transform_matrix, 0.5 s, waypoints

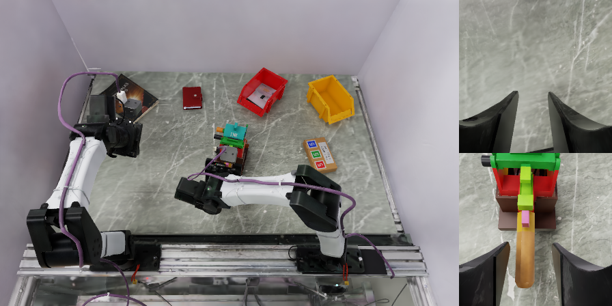R 247 9 96, 89 -23 -40, -22 -97 5, 53. L 297 303 150, 54 -14 -83, -24 -97 0, 37. Camera -200 28 953, 52 -3 -85, 0 -100 3
right matrix: 0.403 -0.224 0.887 0.247 -0.044 -0.973 -0.226 0.009 0.914 0.052 -0.403 0.096; gripper: 0.053
left matrix: 0.802 -0.244 0.544 0.297 -0.200 -0.970 -0.140 0.303 0.562 0.004 -0.827 0.150; gripper: 0.037

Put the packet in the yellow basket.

right matrix: 0.690 0.023 0.724 0.321 0.042 -0.999 -0.009 -0.182 0.723 0.037 -0.690 0.121; gripper: 0.091
left matrix: 0.803 -0.244 0.544 0.297 -0.200 -0.970 -0.141 0.303 0.562 0.004 -0.827 0.150; gripper: 0.038
